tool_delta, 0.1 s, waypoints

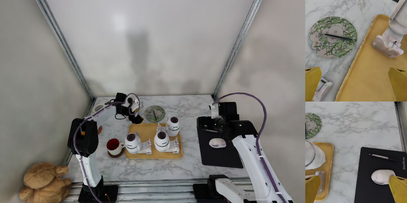R 295 582 400, -1 76 65, 100 -1 3, 93. L -102 699 545, 71 66 25, 40 -9 -91, 92. Camera 841, -2 72 69, 100 2 0

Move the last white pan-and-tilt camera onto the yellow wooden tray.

R500500501501500501501 L460464469538500471501
